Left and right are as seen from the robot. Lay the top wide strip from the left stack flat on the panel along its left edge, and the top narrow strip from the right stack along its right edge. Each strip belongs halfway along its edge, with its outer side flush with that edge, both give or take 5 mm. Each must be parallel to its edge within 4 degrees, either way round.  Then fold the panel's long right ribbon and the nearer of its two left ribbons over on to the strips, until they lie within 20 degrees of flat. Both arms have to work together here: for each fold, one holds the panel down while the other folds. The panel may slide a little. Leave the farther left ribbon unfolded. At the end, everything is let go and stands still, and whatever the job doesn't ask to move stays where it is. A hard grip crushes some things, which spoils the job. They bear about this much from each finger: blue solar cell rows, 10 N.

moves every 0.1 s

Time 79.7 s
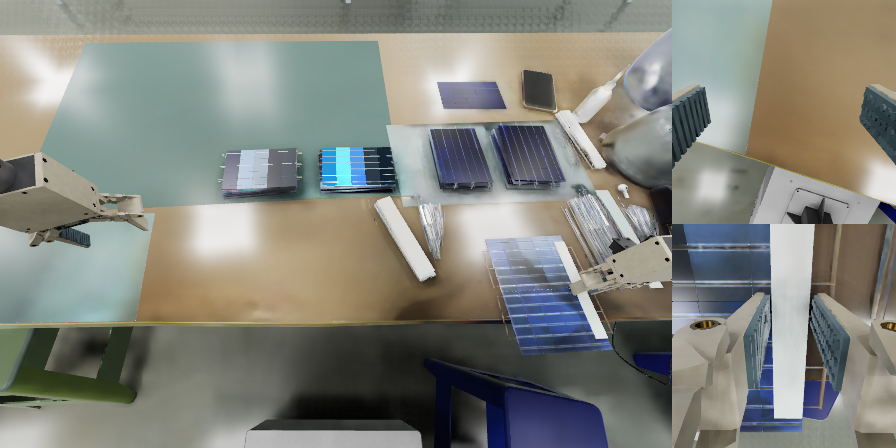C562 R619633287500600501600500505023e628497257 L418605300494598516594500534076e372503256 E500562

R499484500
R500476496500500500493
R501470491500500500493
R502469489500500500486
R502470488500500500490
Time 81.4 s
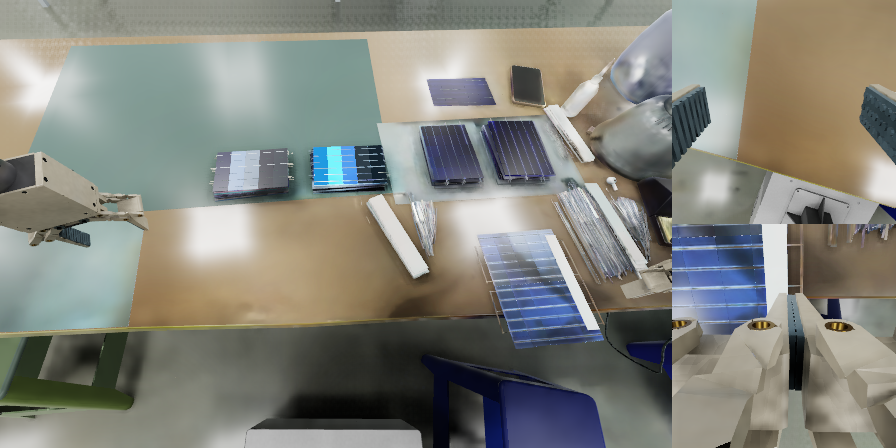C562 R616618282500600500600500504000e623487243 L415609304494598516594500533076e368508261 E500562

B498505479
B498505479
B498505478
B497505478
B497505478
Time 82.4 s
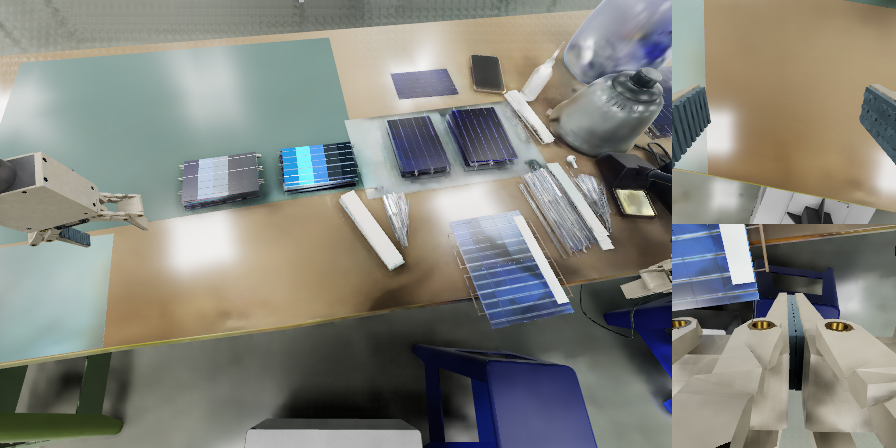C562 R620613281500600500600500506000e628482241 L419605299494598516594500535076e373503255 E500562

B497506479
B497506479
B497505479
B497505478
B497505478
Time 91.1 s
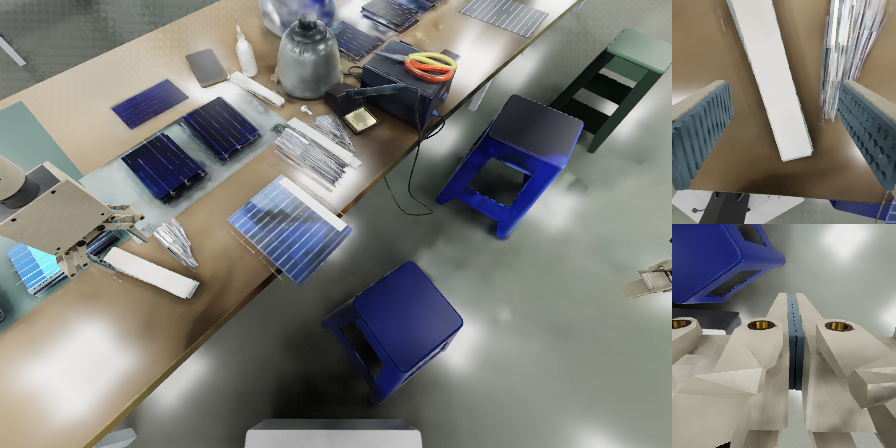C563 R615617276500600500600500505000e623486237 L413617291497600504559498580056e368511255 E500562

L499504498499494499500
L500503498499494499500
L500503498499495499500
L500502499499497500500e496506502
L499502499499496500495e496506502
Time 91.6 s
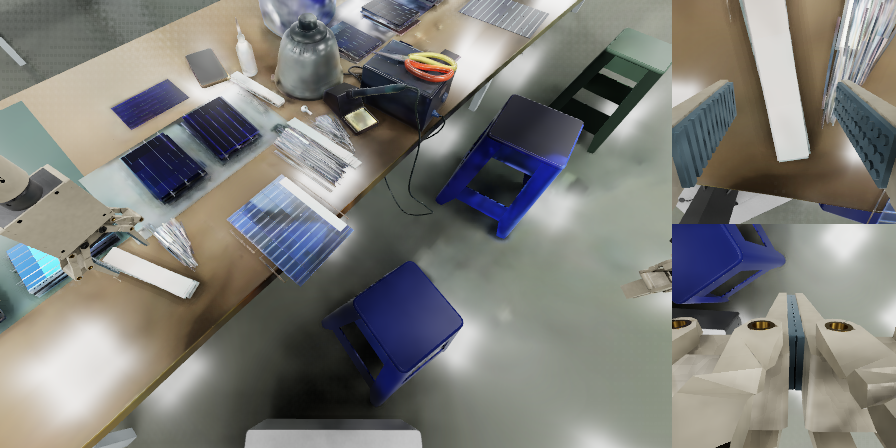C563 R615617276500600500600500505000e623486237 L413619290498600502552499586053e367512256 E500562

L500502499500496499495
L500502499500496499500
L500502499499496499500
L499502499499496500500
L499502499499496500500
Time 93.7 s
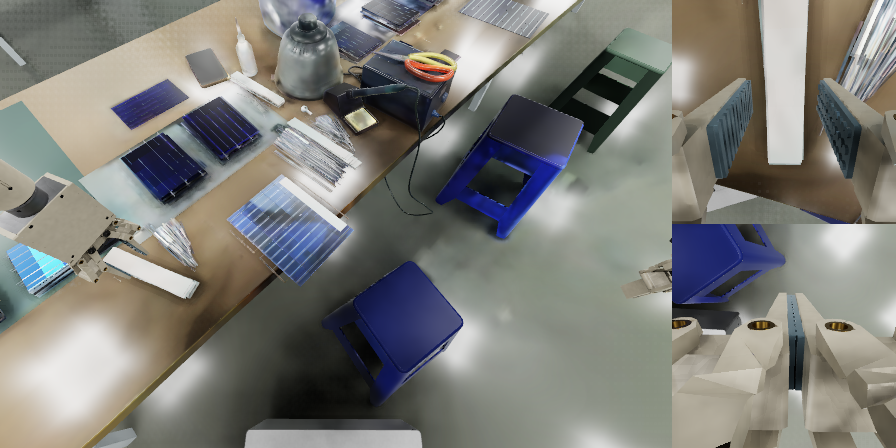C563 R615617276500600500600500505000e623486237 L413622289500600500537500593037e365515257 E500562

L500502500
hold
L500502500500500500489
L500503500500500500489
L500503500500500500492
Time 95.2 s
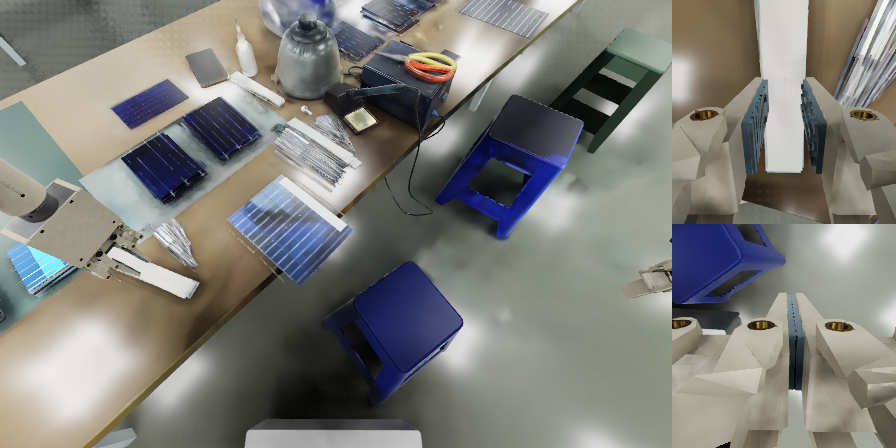C563 R615617276500600500600500505000e623486237 L413626289500600500538500593018e365518258 E500562

L500503500
L500502500
hold
L500502500500500500495e497507501
L500503500500500500495e497508502
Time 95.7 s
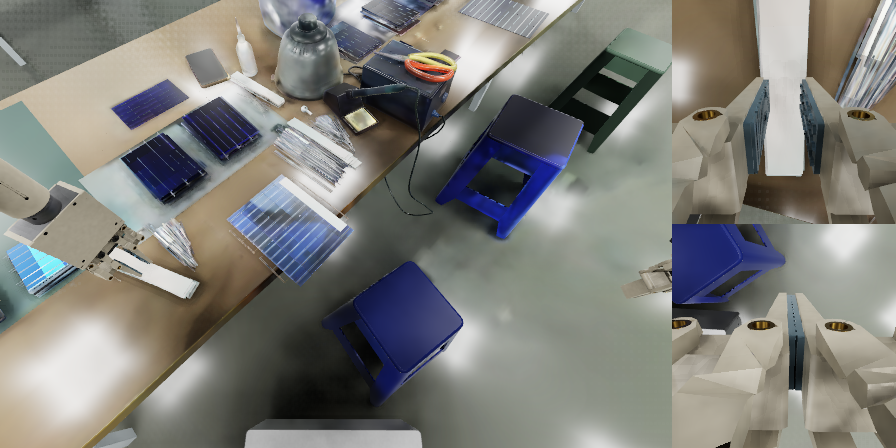C563 R615617276500600500600500505000e623486237 L413627289500600500538500593016e364520258 E500562

L500503500
L500502500
L500502500
L500503500
L500503500
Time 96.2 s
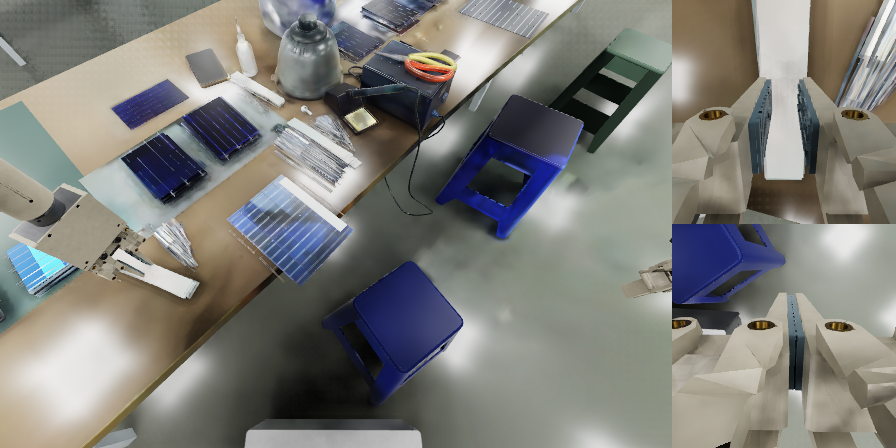C563 R615617276500600500600500505000e623486237 L413628289500600500538500593014e364521259 E500562

hold
L500501500
L500502500
L500503500
L500503500e497507501
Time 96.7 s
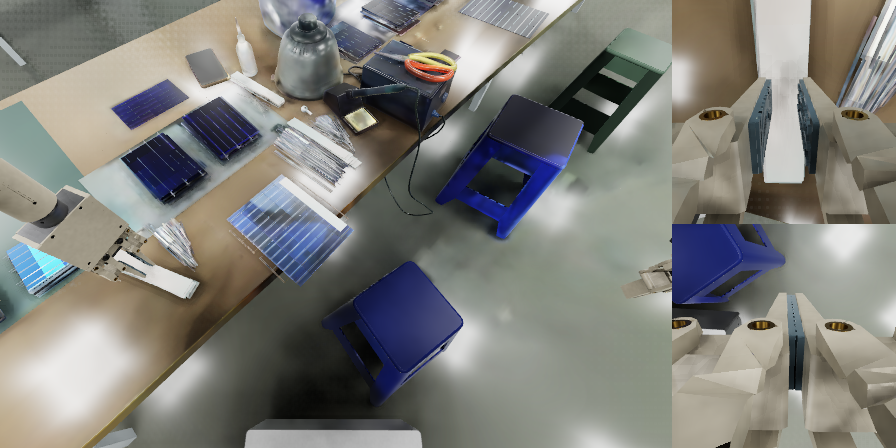C563 R615617276500600500600500505000e623486237 L413629289500600500538500593014e364522259 E500562

L500502500e497508501
L500503499
L500503500
hold
L500501500
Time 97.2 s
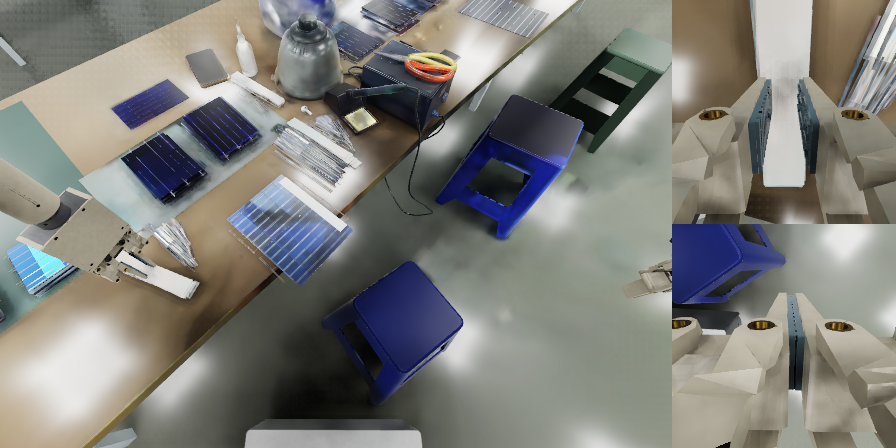C563 R615617276500600500600500505000e623486237 L413630289500600500537500593014e363524259 E500562

L500502500
L500503500
L499503500
L499503500
L500502500
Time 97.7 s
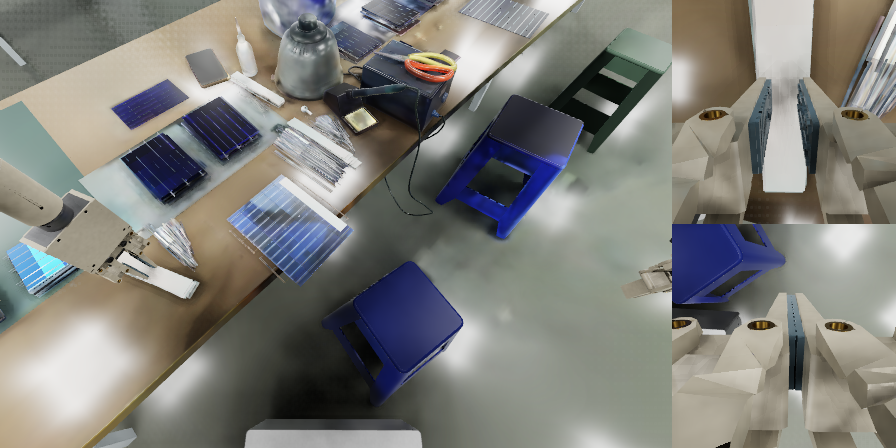C563 R615617276500600500600500505000e623486237 L413631289500600500538500593014e363525259 E500562

L500502500
L500503500e497507501
L500502500e497508501
L501502499
L500502500
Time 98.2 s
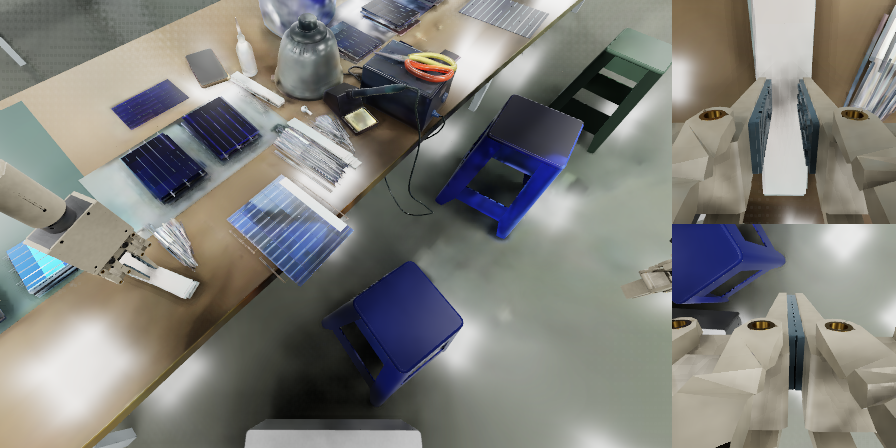C563 R615617276500600500600500505000e623486237 L413632289500600500538500593014e363527260 E500562

L500502500
L500502500
L500502500
L500502500
L500500500
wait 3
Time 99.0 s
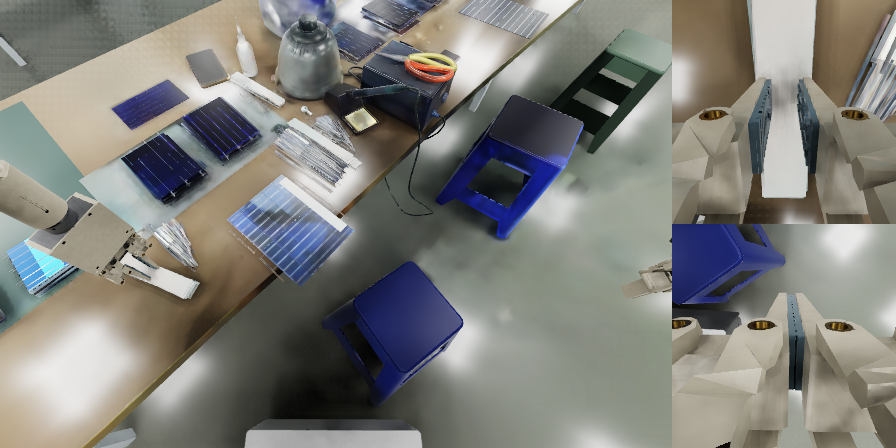C563 R615617276500600501600500505000e623486237 L413633289500600500537500593014e363527260 E500562

L500499500500500500528
L500499500500500500528
L500500500500500500520
hold
hold
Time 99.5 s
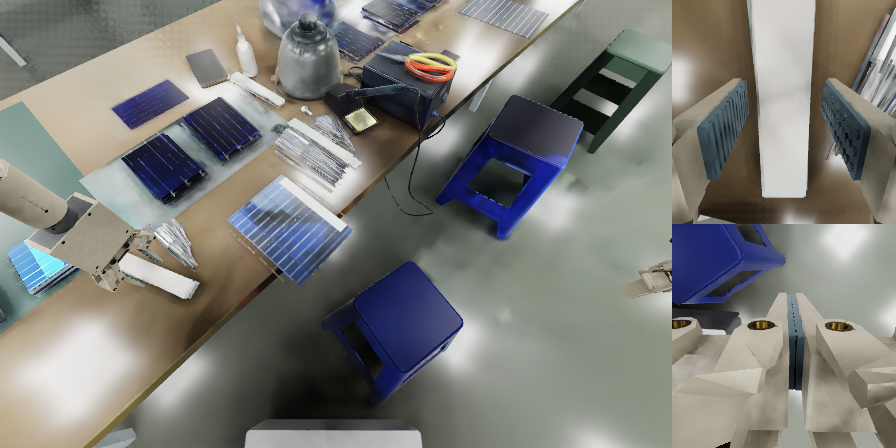C563 R615617276500600501600500505000e623486237 L413633289500600500537500593041e363527260 E500562

hold
L499501500
L499502500
L500502500
L500502500
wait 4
L500501500500499500495
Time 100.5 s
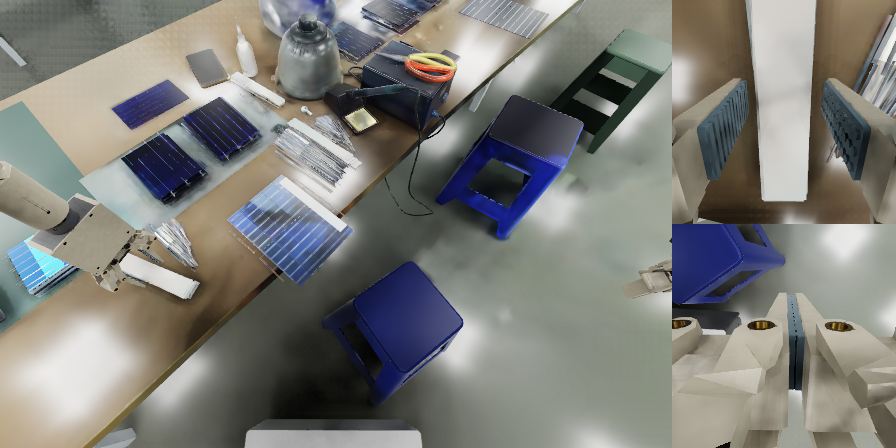C563 R615617276500600501600500505000e623486237 L413634289500600500537500593041e363527260 E500562

L500502500500499500495
L500501500500500500484
L500500500500500500487
L500500500500500500491
hold
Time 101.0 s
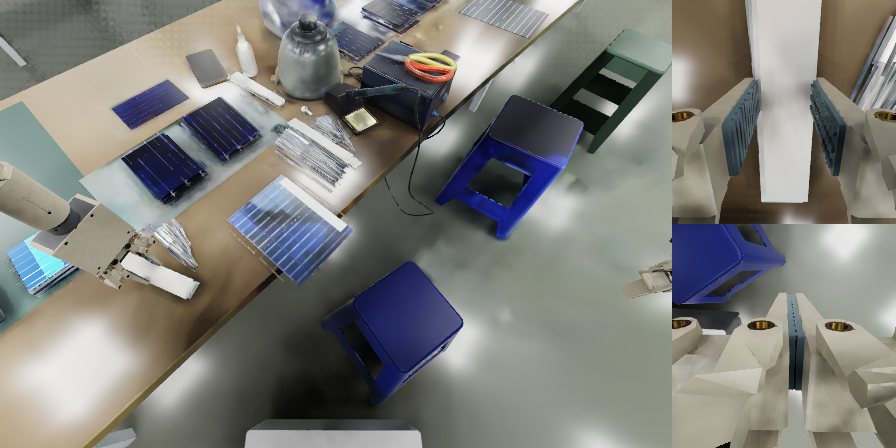C563 R615617276500600501600500505000e623486237 L413634289500600500537500593029e363527260 E500562

hold
hold
L500500500500500500506
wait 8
L500499500
L500498500
L500497500
L500496500
L500496500
L500495500
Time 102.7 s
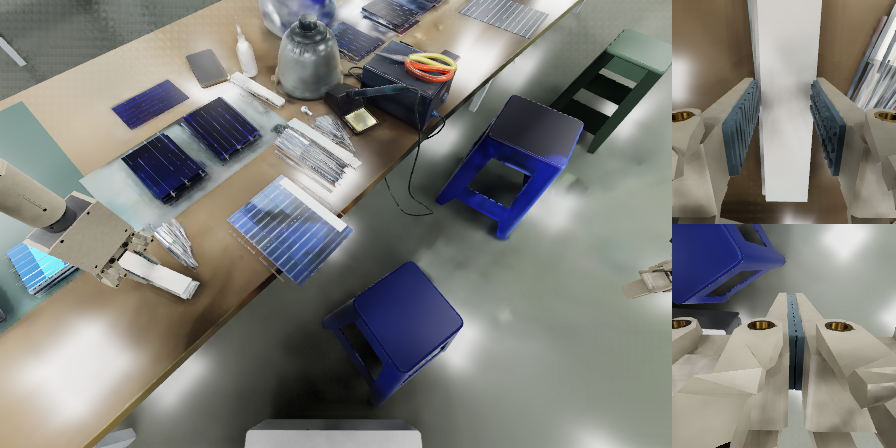C563 R615617276500600501600500505000e623486237 L413632289500600500537500593029e363526260 E500562

L500495500
L500497500
hold
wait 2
L505498502
L510496503500501500500
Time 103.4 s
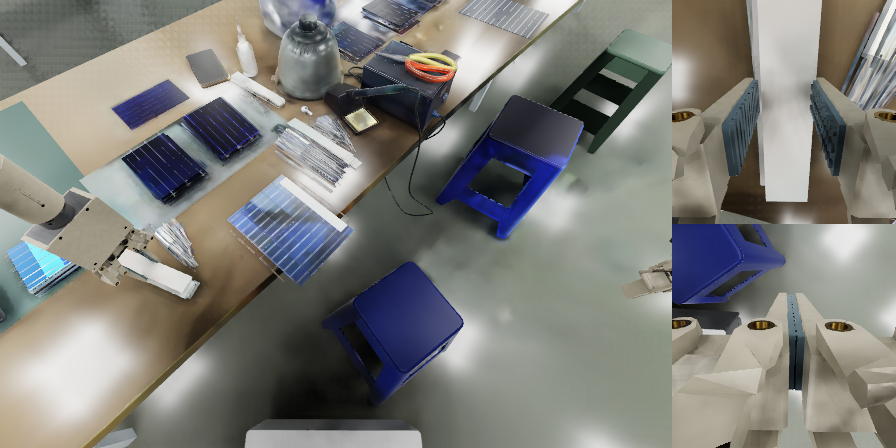C563 R615617276500600501600500505000e623486237 L414630290500600500537500593029e364525260 E500562

L512496504500502500500
L511496504
L511498504500502500500
L512500504500503500500
L513500504500503500500
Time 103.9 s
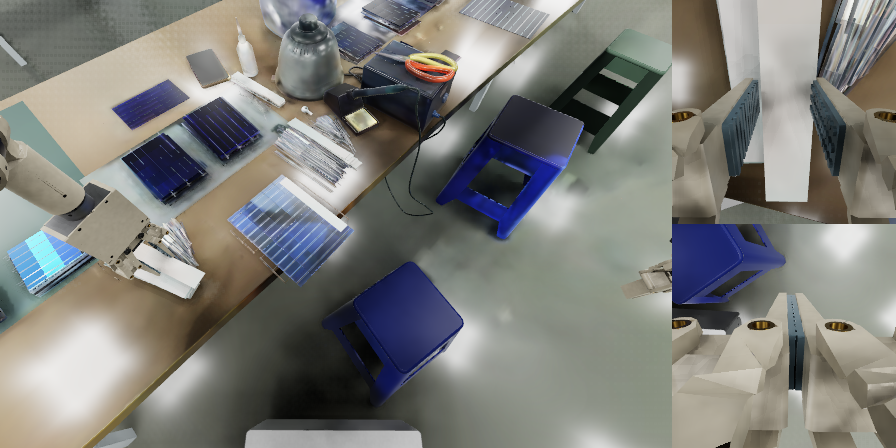C563 R615617276500600501600500505000e623486237 L421629292500600500541500591029e370525262 E500562

L514500504500503500500
L514500504
L510500503500502501500
L510500503500503501500
L513501504500503500500
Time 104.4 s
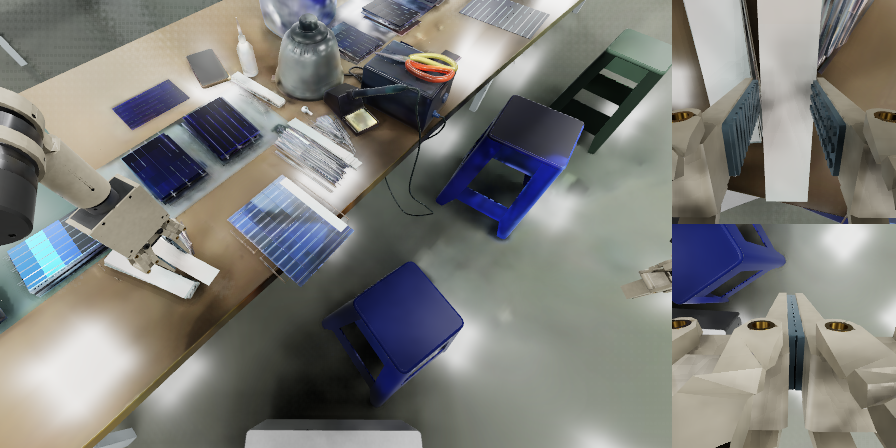C563 R615617276500600501600500505000e623486237 L427629294500600500545500589029e376525264 E500562

L513501504
L513500504500502500500
L513500505500503500500
L511500504
L512501503500502500500
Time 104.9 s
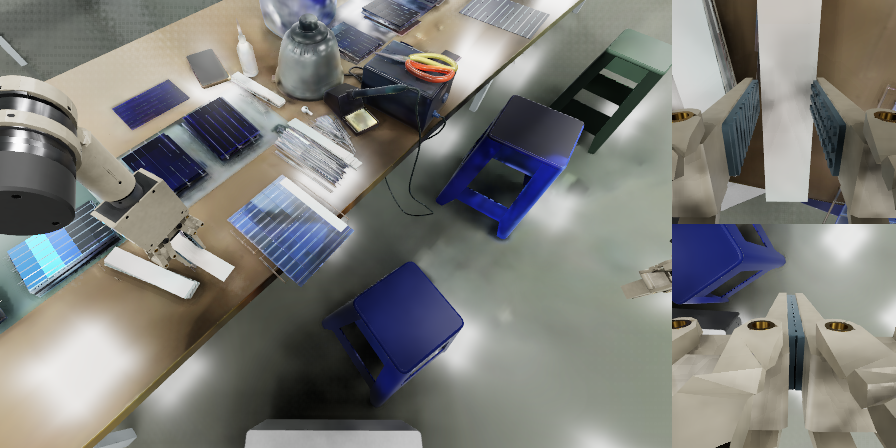C563 R615617276500600501600500505000e623486237 L434629296500600500549500587029e383526266 E500562

L513501504500503500500
L513500504500503500500
L513500504500503500500
L513500504500503500500
L511500503
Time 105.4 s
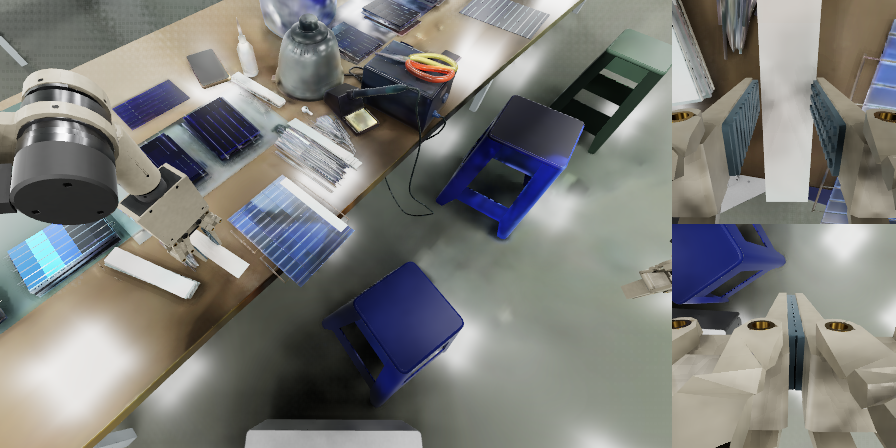C563 R615617276500600501600500505000e623486237 L441629299500600500553500585029e390528267 E500562

L512501503500502500500
L513501504500503500500
L513500504500503500500
L513500504500503500500
L514501504
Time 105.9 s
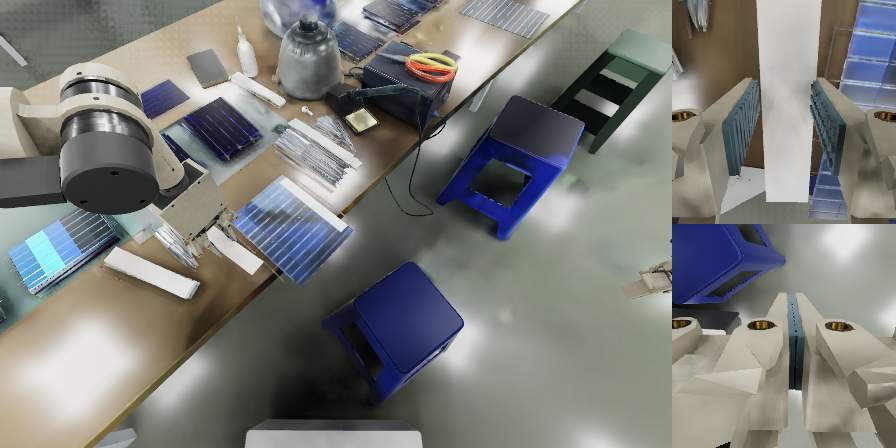C563 R615617276500600501600500505000e623486237 L448629301500600500557500582029e397530267 E500562

L512501503500502500500
L511500503500503500500
L512500504500503500500
L513500504
L514500504500502500500
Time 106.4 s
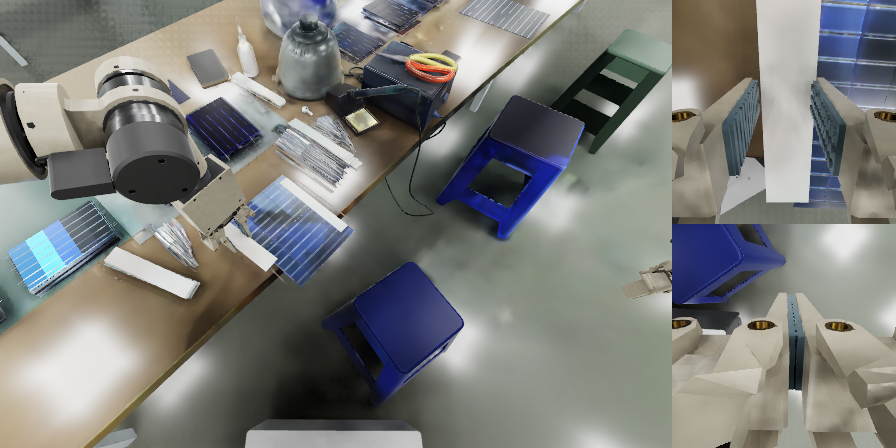C563 R615617276500600501600500505000e623486237 L454629303500600500561500579029e404532267 E500562

L514501504500503500500
L511501503500503500500
L510501503
L510502503499501500500
L509502502
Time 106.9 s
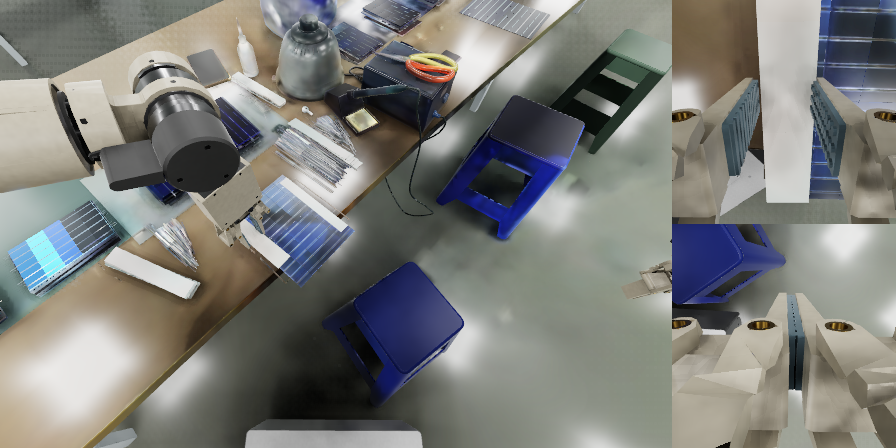C563 R615617276500600501600500505000e623486237 L460629305500600500564500577029e412536266 E500562

L508502502500501500500
L507502502
L507502502500502500500
L506502502
L506502501
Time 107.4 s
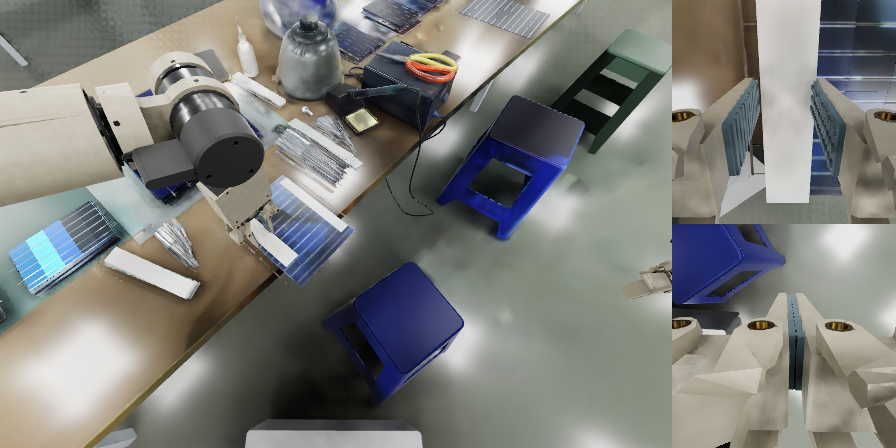C563 R615617276500600501600500505000e623486237 L463630306500600500566500576029e417538265 E500562

L505501501
L503501501
L502502501
L503503500
L503503500
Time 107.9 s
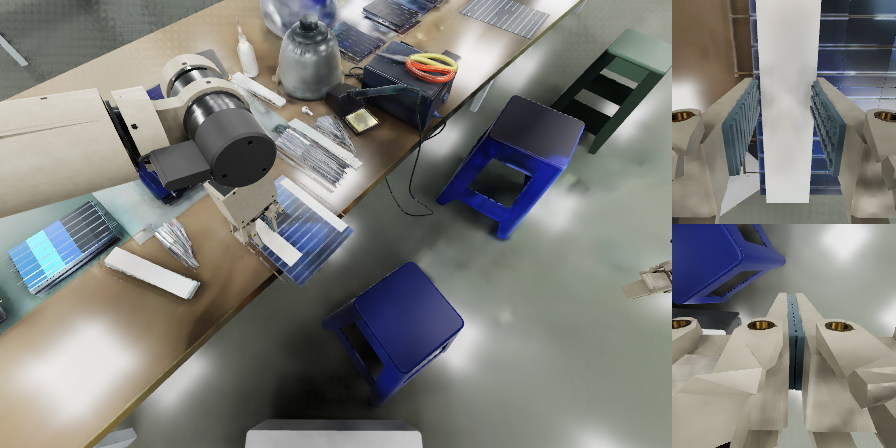C563 R615617276500600501600500505000e623486237 L465631307500600500566500576029e419540265 E500562

L502502501
L502502501
L502502500
L502502500
L502502500
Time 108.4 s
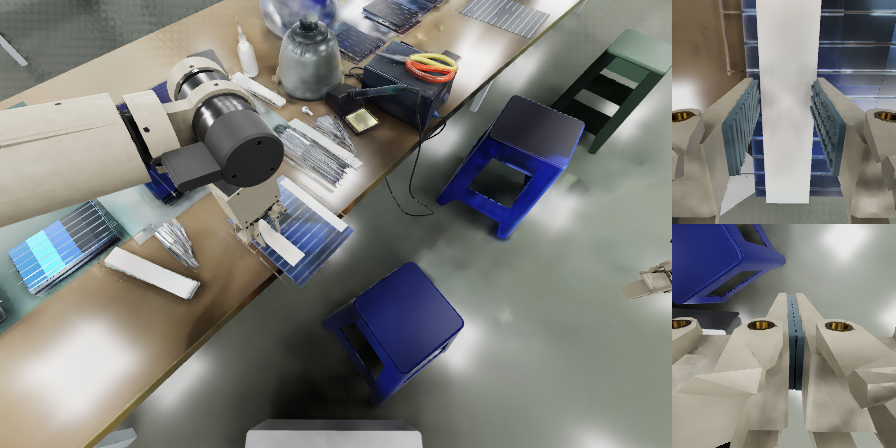C563 R615617276500600501600500505000e623486237 L466632307500600500566500576029e421542264 E500562

L502502500
L502502501
L502502501
L502502500
L502502500
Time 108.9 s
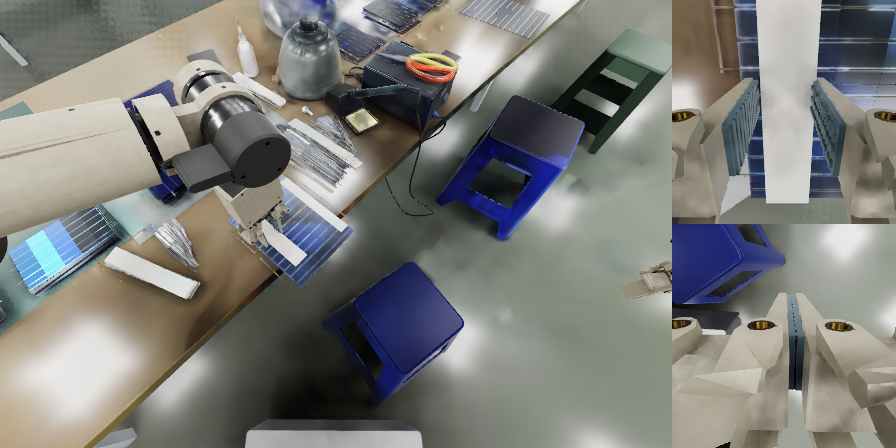C563 R615617276500600501600500505000e623486237 L467633307500600500566500576029e423543263 E500562

L502502500
L501502500
L501501500
hold
hold
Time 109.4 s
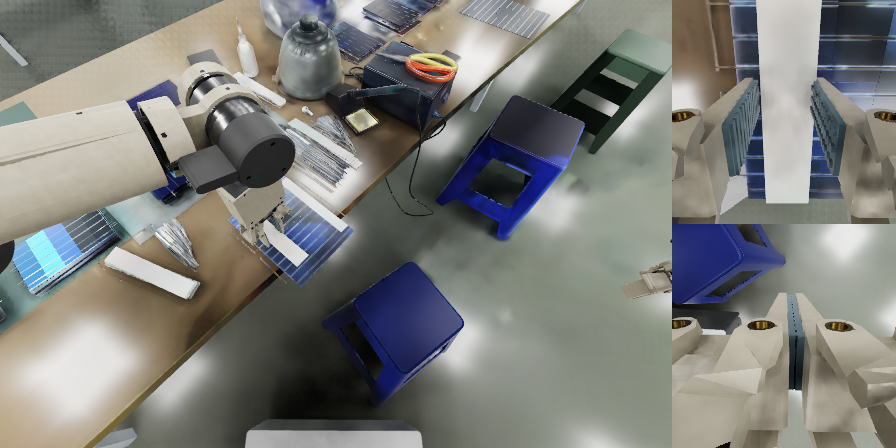C563 R615617276500600501600500505000e623486237 L468633307500600500566500576029e424544263 E500562

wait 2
L499502498
L498503496
L497502496
L497501497
L497501497
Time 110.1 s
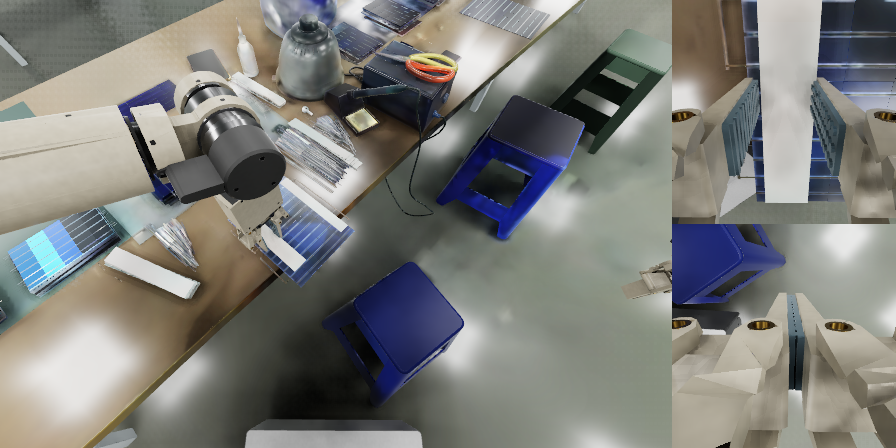C563 R615617276500600501600500505000e623486237 L467634305500600500566500575029e421542264 E500562

L498502497
L499501498
L499501499
L499502499
L499502499
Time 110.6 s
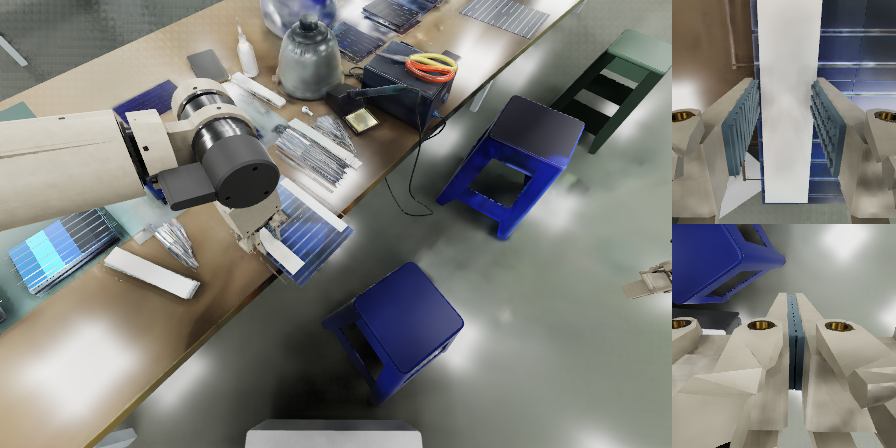C563 R615617276500600501600500505000e623486237 L466635304500600500566500575029e419541265 E500562

L498502499
L498502499
L499501499
L499501499
L499502499
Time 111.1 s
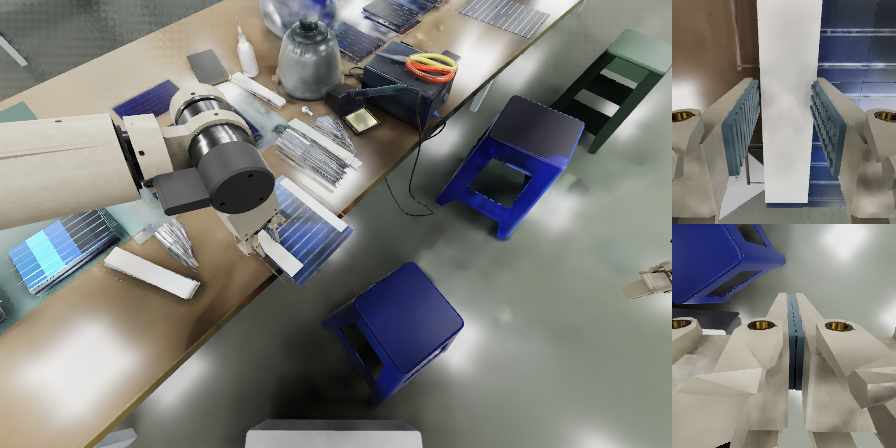C563 R615617276500600501600500505000e623486237 L465636304500600500566500575029e417541265 E500562

hold
L500501500
L500502500
L500503500
L500503500
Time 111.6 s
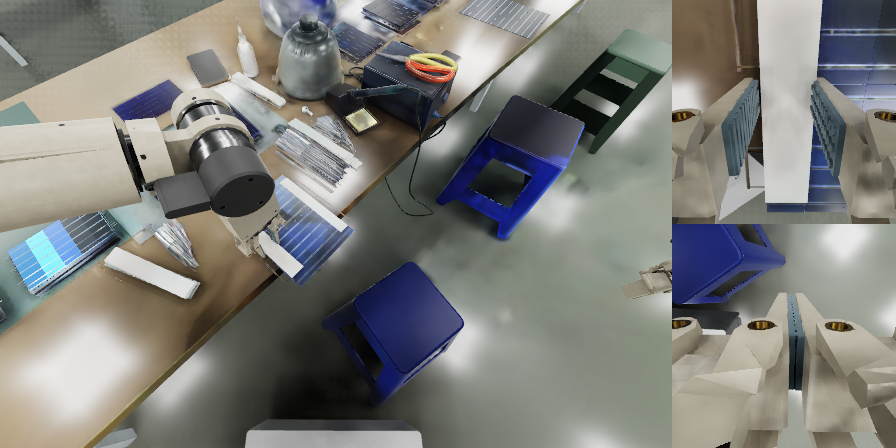C563 R615617276500600501600500505000e623486237 L465637303500600500566500575029e417542265 E500562

hold
hold
hold
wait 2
R495500502500498501500 L500500500500501500514
R489500504501497501500 L500500500500501500505
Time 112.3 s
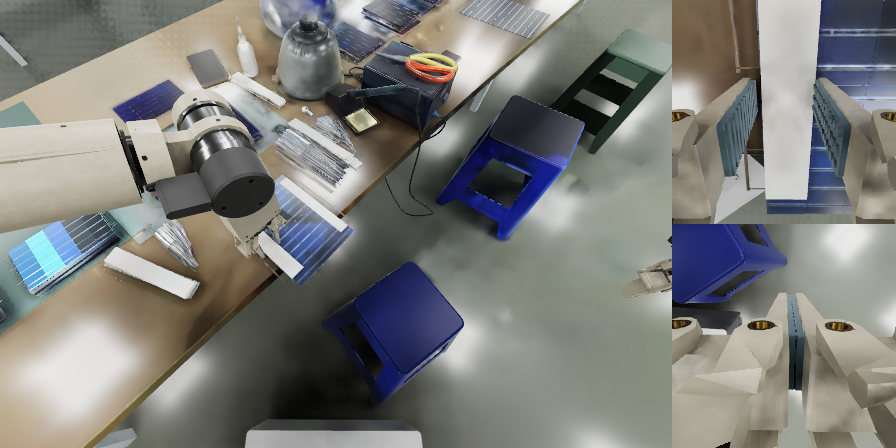C563 R613617277499600501600501506000e623486237 L465637304500600500566500575034e417542265 E500562

R487500504502497501500
R486500504502497501500
R491500503
R491501503501498501500 L500500500500500500505
R488501504502497502500 L500500500500500500505
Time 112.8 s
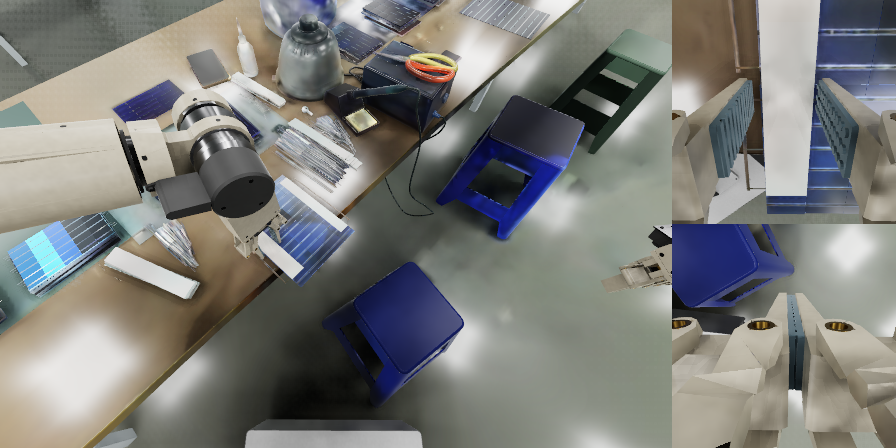C563 R608617279498600504599502510000e621486238 L465637304500600500566500575035e417542265 E500562

R487500504502497502500
R487500504502497501500
R486500504502497501500
R486500504502497501500
R487500505502497502500
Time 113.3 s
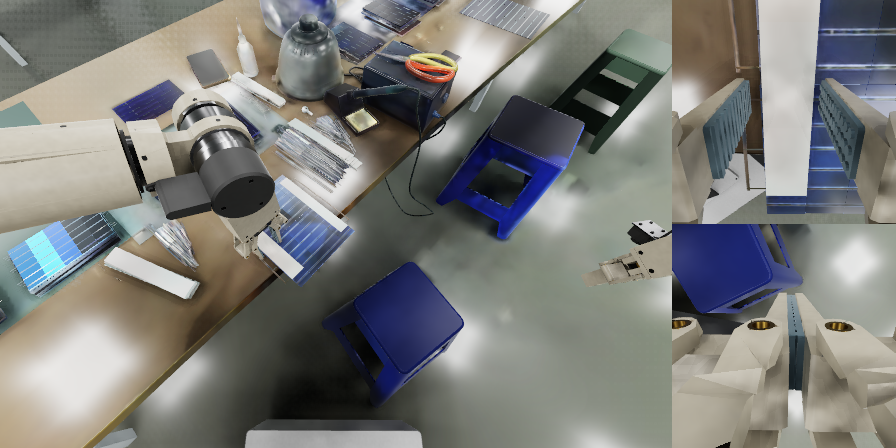C563 R600617281494600508598504517000e620486238 L465637304500600500566500575038e417542265 E500562

R489500504502497502500
R488501504502497501500
R487501504502497501500
R487500504502497501500
R487500504502497501500
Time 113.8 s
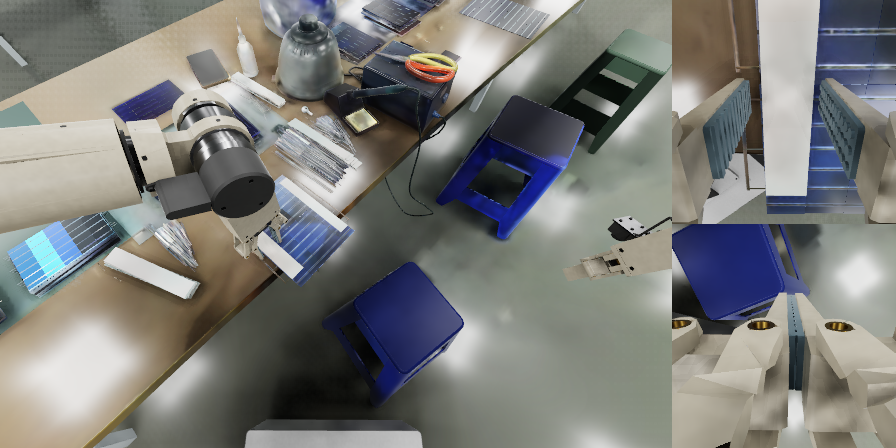C563 R593617284491599512597506522000e619487240 L465637304500600500566500575038e417542265 E500562

R486500504502497501500
R486500504502497502500
R486501504502497502500
R487501504501497501500 L500499500
R488500504501497501500 L500497500
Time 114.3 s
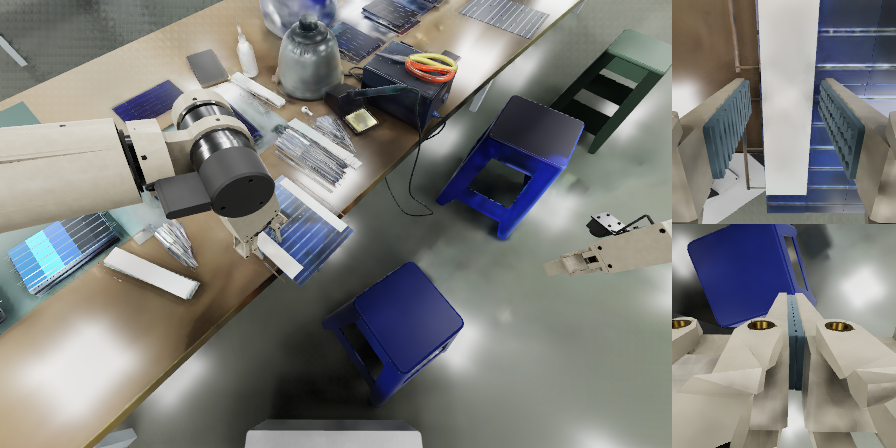C563 R586617286488598514596508528000e617487241 L465637304500600500566500575038e417541265 E500562

R487500505502497501500 L500495500
R486500504502497501500 L500494500
R486500504502497502500 L499493500500501500500
R487501504502497502500 L499493500
R487501504502497501500 L500494500
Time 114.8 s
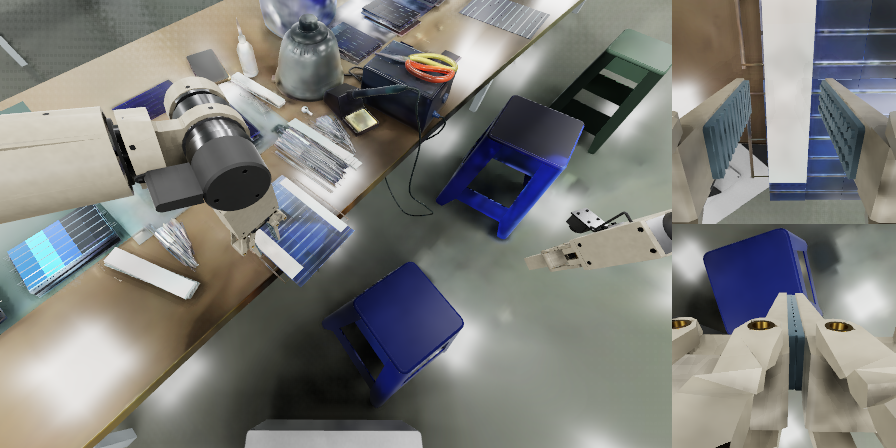C563 R579617288485597517594509533000e616488243 L465634303500600500567500574038e417540265 E500562

R486500504502496501500 L500494499
R487500504502497501500 L500494500500501500500
R488500504502497501500 L500496500500503500500e497503501
R487500504502497502500 L500499499500504500500e496503501
R486500505502497502500 L500500498500504500500
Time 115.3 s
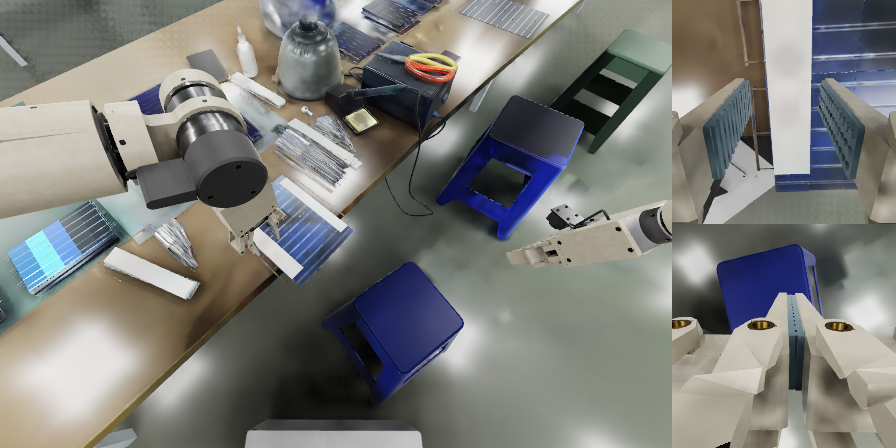C563 R572617291481596520592510539000e614490245 L465632303500600500570500571038e416539266 E500562

R486501505502497501500 L500499499500504500500
R487501504502497501500 L500499499500504500500
R487500504502497501500 L500500499500504500500
R486500504502497501500 L500500499500504500500
R487500504502497501500 L500500499500503500500
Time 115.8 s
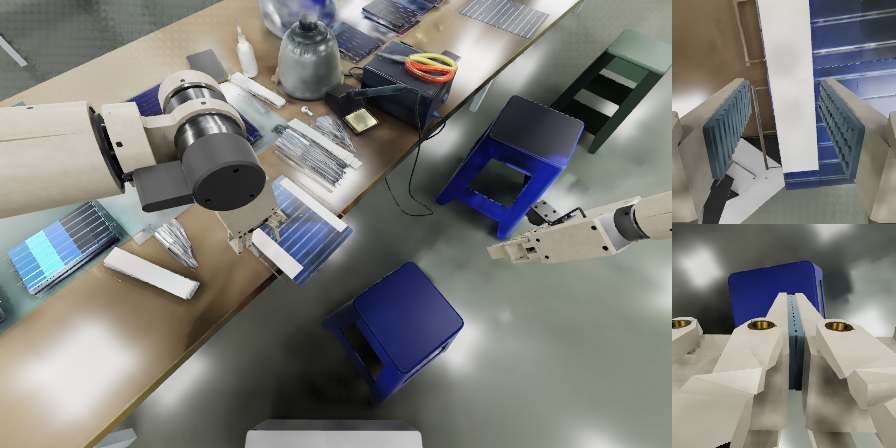C563 R566617293478595523589510544000e612491247 L465632302500600500575500566038e415539266 E500562

R487500504502497502500 L500499499500504500493
R487501504502496502500 L499499499500505500493
R487501504502497501500 L499500499500504500494
R486500505502497501500 L500500499500504500500
R486500505502497501500 L500500499500504500500
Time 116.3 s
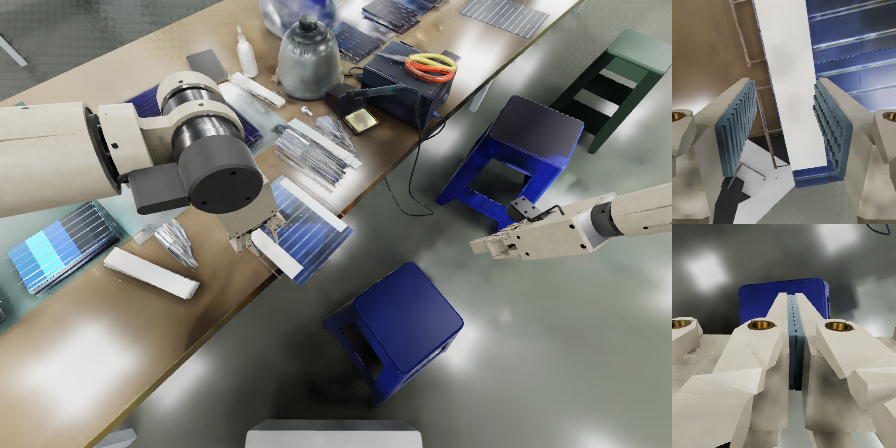C563 R558617296474593525586510550000e611493249 L465632302500600500580500560032e415539266 E500562

R487500504502497501500 L500500498500504500500
R487500504502497502500 L500500498500504500500
R487500504502497502500 L500499499500504500500
R487501504502497501500 L500499499500504500495
R487501504502497501500 L499500499500504500495
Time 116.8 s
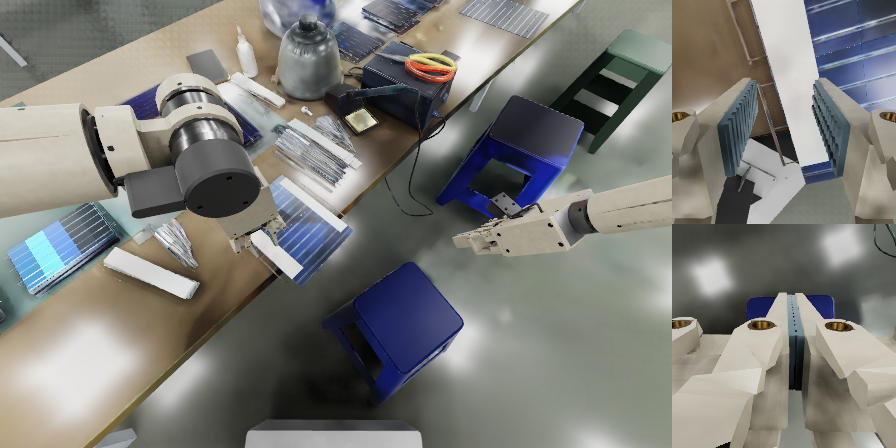C563 R551617298470591528583511555000e609495252 L465631301500600500584500554030e414539266 E500562

R486500504502497501500 L499500499500504500500
R486500504502497501500 L500500499500505500500
R487500504502496502500 L500500499500505500500
R487500504502496502500 L500500499500504500500
R486501504502497501500 L500500499500504500500
